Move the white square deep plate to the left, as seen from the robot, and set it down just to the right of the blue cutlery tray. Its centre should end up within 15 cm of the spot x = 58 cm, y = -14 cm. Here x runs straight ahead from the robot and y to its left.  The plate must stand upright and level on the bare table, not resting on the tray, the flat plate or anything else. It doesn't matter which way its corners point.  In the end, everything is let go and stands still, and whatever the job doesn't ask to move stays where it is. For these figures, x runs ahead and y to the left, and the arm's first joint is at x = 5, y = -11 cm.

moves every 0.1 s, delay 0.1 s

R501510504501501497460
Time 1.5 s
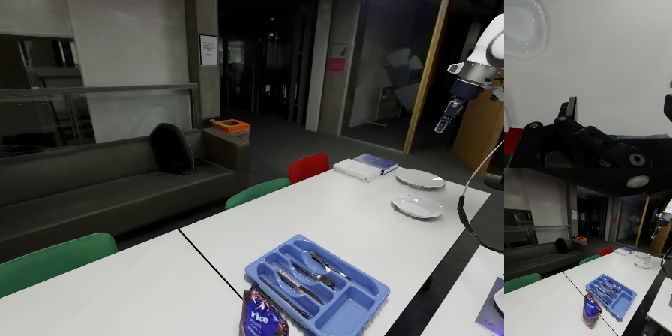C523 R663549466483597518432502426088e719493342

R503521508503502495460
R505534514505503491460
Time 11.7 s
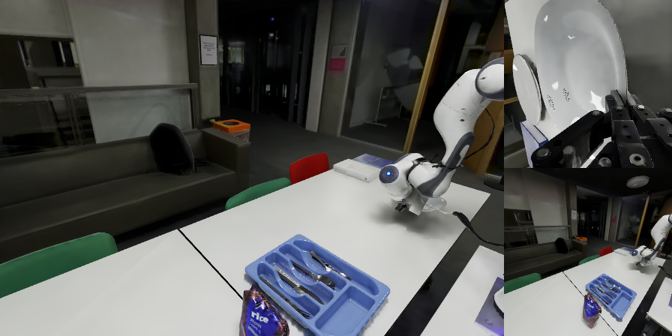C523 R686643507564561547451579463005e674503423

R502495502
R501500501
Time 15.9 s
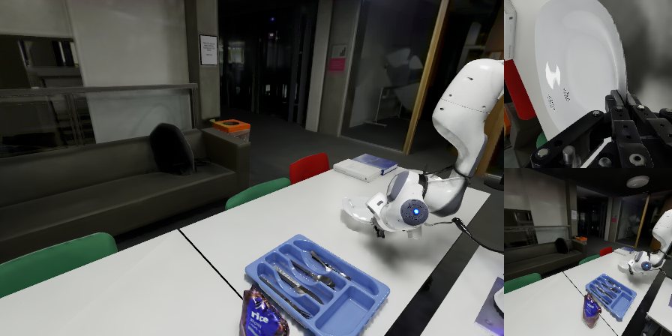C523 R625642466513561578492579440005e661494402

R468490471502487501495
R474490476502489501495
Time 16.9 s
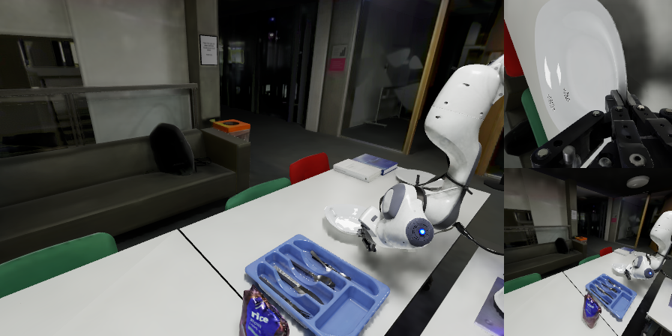C523 R608645452499560580501580440005e653497400

R496517496
R495512496
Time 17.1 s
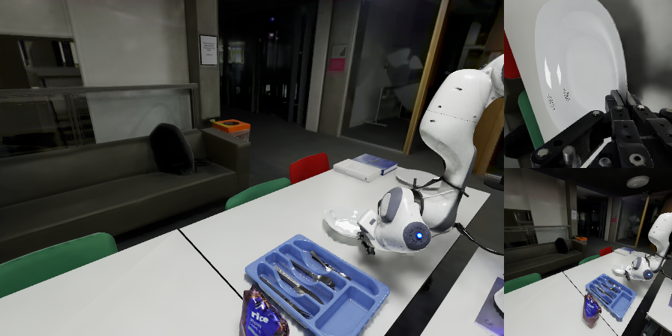C523 R608648452500560580501580440005e651499402

R495509497
R496508498
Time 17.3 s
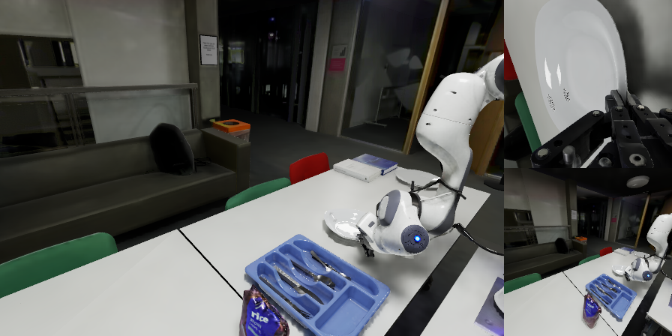C523 R608650451501560580501580440005e649500403

R496508499
R497509499
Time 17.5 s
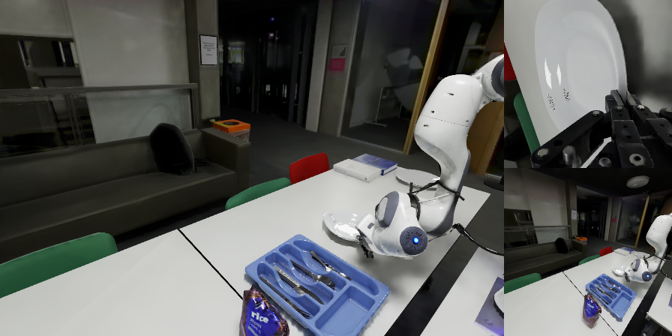C523 R607651451501560580501580440005e648501404

R497507499
R497504498
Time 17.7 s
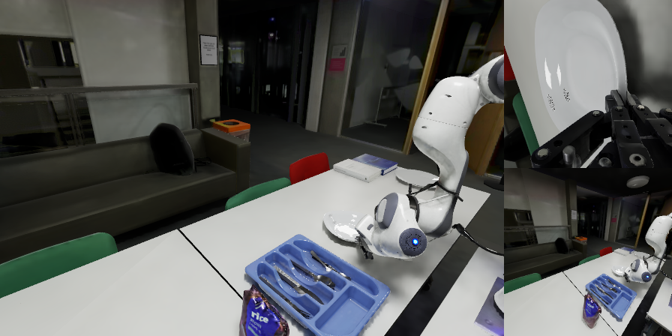C523 R607653451501560580501580440005e648502404

R498502499
R498500499
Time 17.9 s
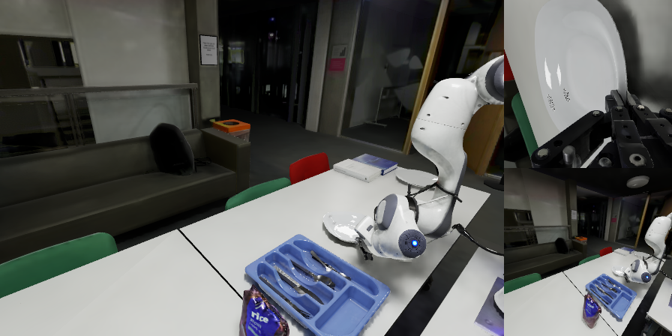C523 R607653451501560580501580440005e647503405

R498500498
R498500498
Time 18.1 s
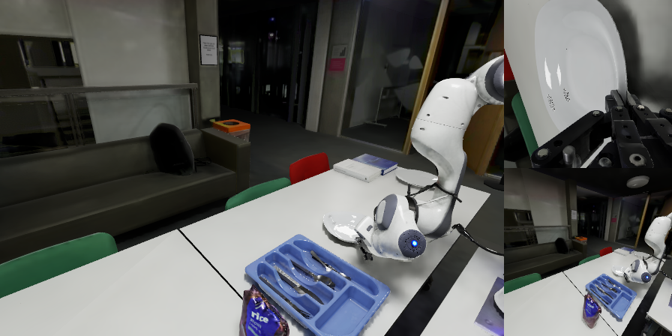C523 R607653451501560580501580440005e647503405

R499500498
hold
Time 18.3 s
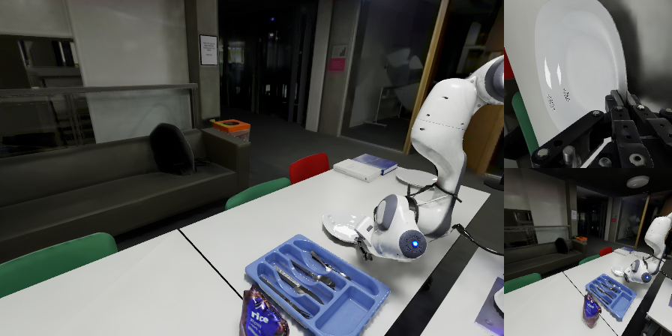C523 R607653451500560580501580440005e647503405

R501500498
R502500498
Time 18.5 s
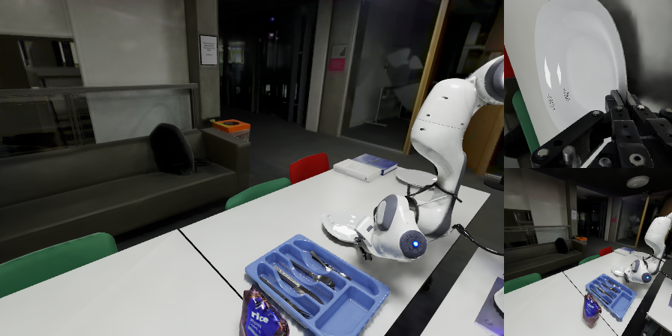C523 R606653452499560580500580440005e647503405

R502500498
R502500498
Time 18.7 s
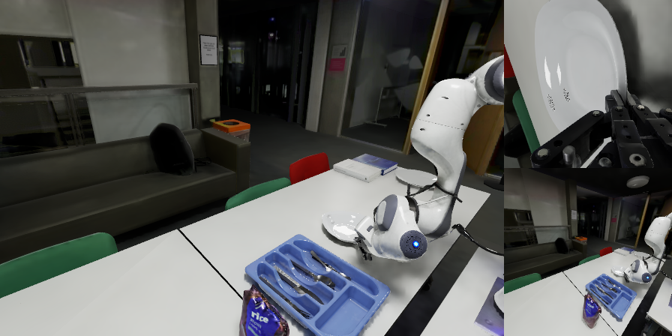C523 R606653452499560580500580440005e647503405

R502500498
R502500498
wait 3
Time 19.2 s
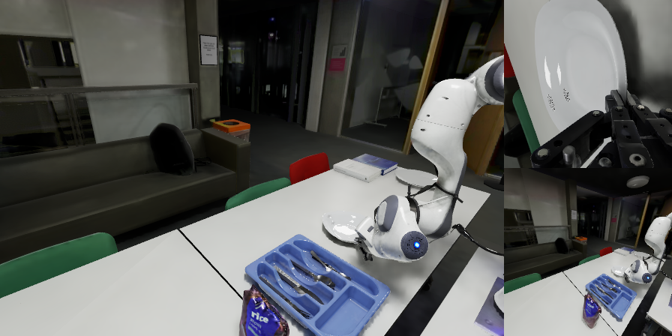C523 R607653451499559580501580441005e647503405

R500499500499500500521
R500499500499500500521
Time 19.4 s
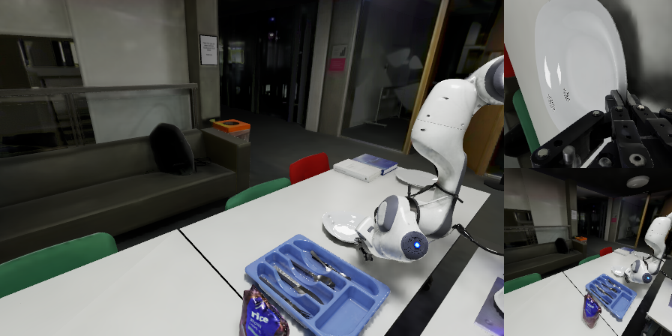C523 R607653451499559580501580441005e647503405

R500499500499500500521
R501500500499500500511
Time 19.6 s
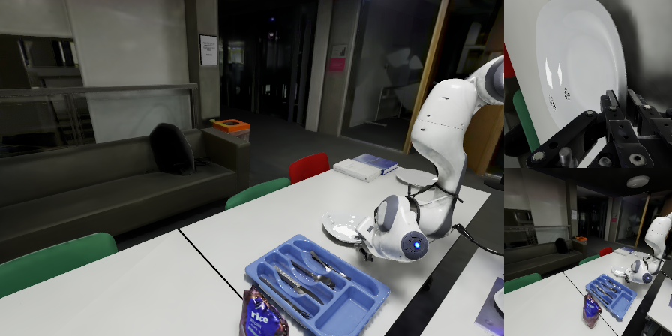C523 R606653451499559580501580441024e647503405

hold
hold
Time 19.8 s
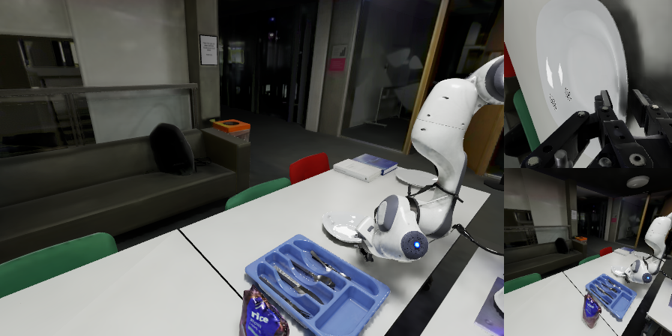C523 R606653451499559581501581441027e647503405

hold
hold
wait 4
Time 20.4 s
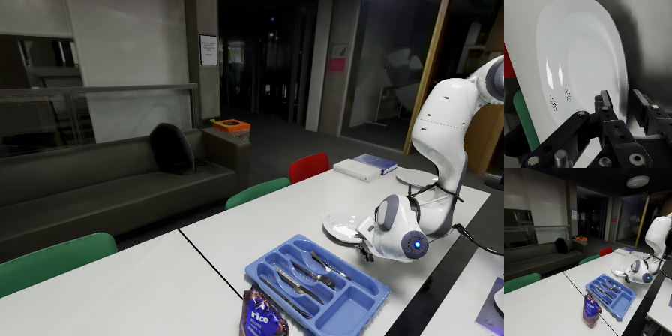C523 R607653451499560580500580440027e647503405

R499494491
R499488484
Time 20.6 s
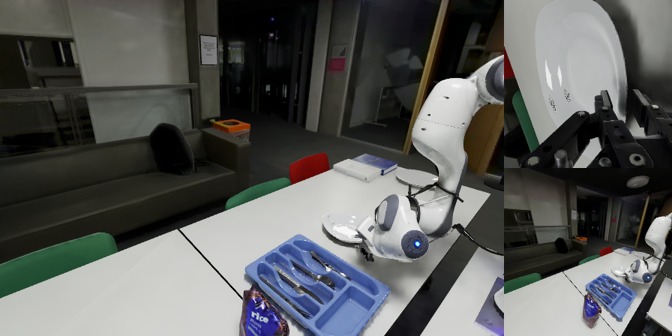C523 R607653451499560580500580440027e647503405

R500476471
R502465462
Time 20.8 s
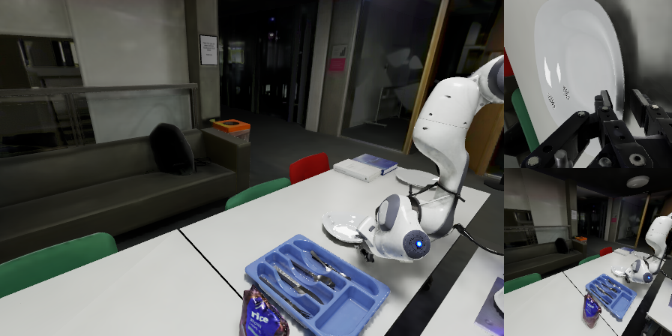C523 R606652449498560580500580440027e648502403

R502448464
R502433471
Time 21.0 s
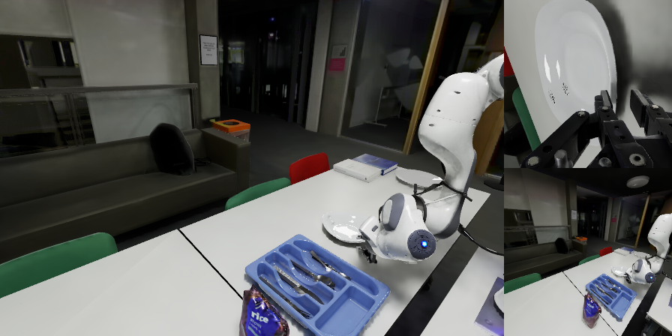C523 R606649444498561579500579439027e650499400

R503428481
R504427488
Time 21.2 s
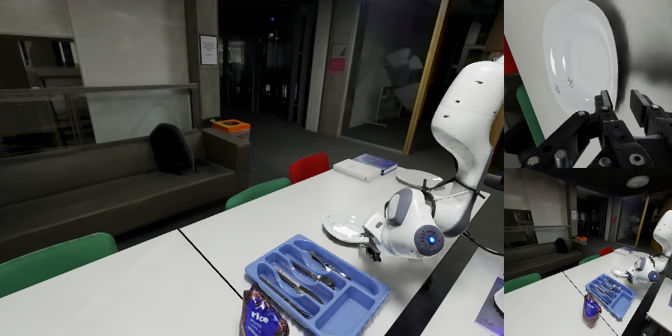C523 R605639439498561579500579439027e657492391

R506447493
R506467495
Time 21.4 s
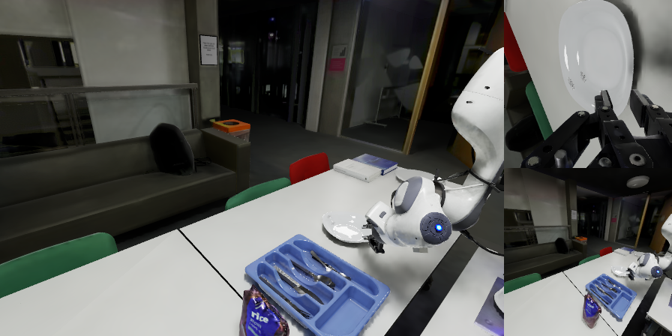C523 R605629438498561580500580439027e664487383

R506485496
R505497496
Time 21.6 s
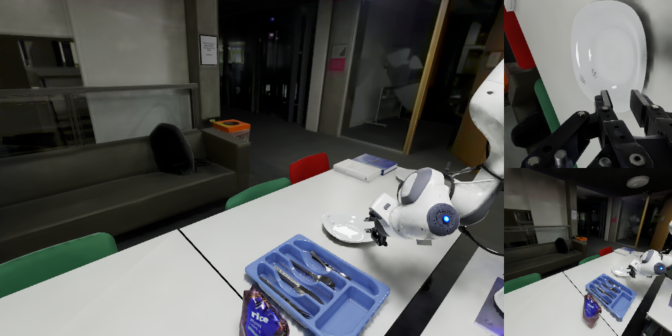C523 R606625438497560580499580440027e668486380

R502502496499501497500
R499502496
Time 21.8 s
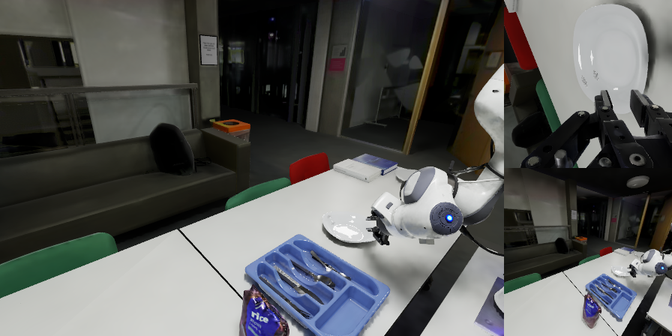C523 R607625438498560580500580440027e669485379

R498501498
R497500500
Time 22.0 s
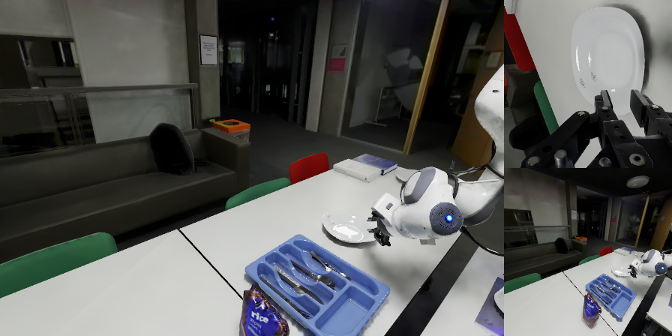C523 R607625437499560580501580440027e669485378

R497500502
R497499503
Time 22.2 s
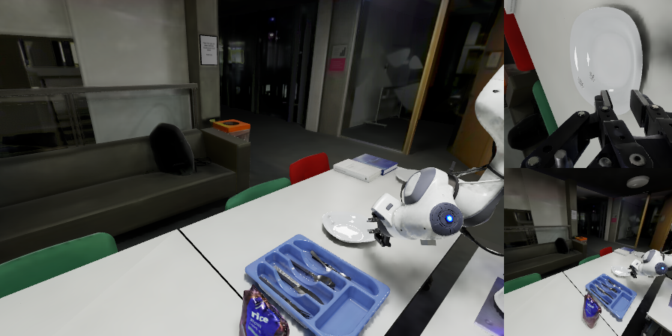C523 R607625436499560580501580440027e669485378

R498500503
R499500502
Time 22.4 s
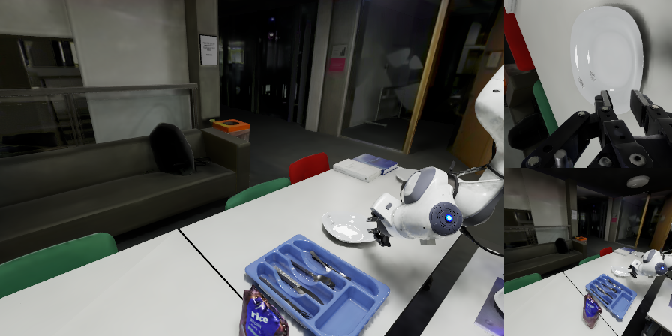C523 R607625437499560580501580440027e669485378

hold
hold
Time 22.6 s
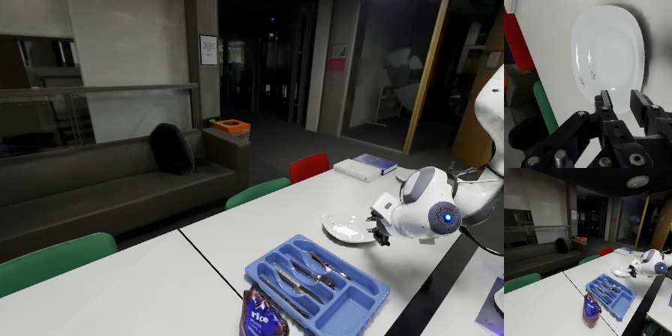C523 R607625437499560580501580440027e669485378

hold
hold
hold
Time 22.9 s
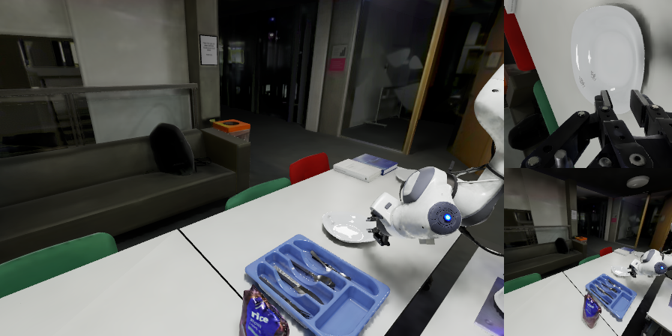C523 R607625437499560580501580440027e669485379

hold
hold
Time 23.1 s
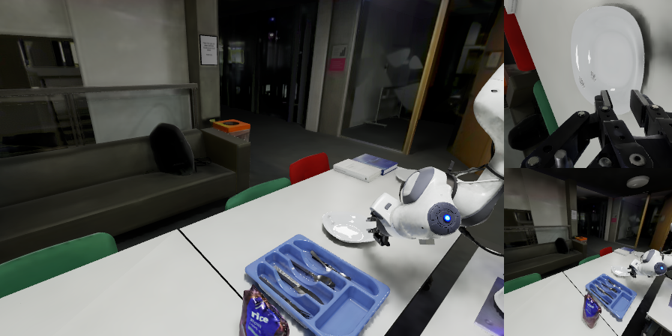C523 R607625437499560580501580440027e669485379

hold
hold
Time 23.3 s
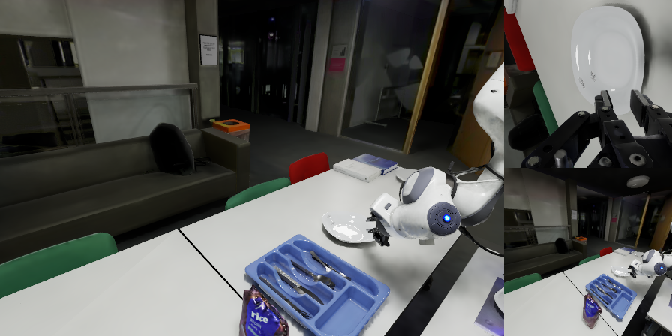C523 R607625437499560580501580440027e669485379

hold
hold
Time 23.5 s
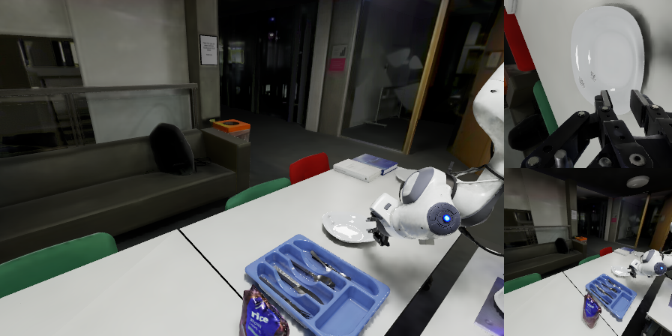C523 R607625437499560580501580440027e669485379

hold
hold
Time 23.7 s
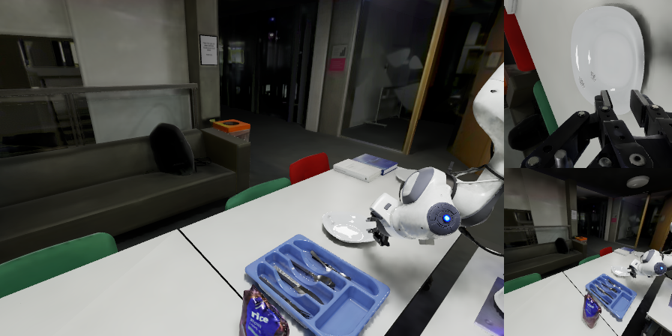C523 R607625437499560580501580440027e669485379

hold
hold
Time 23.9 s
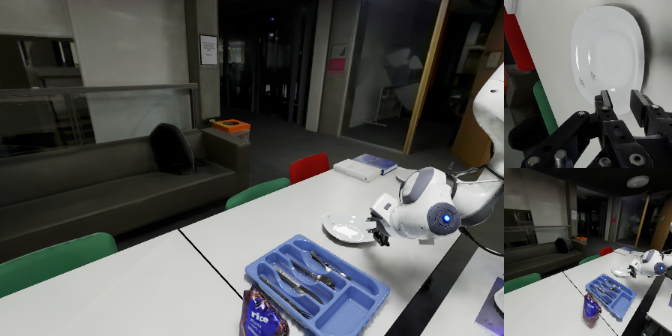C523 R607625437499560580501580440027e669485379

hold
hold
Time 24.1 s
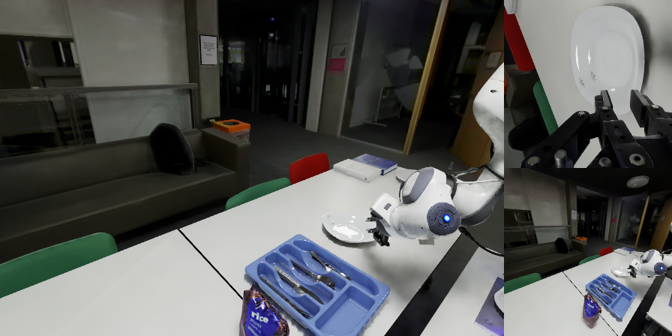C523 R607625437499560580501580440027e669485379

hold
hold
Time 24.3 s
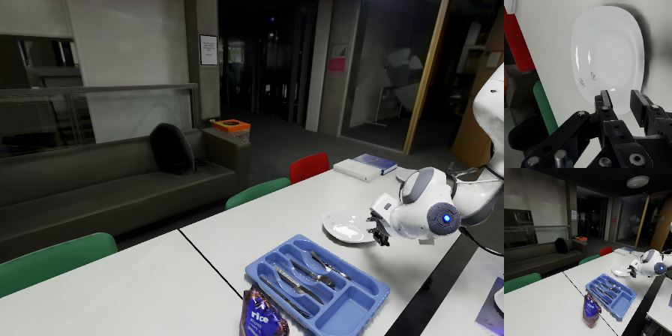C523 R607625437499560580501580440027e669485379

done
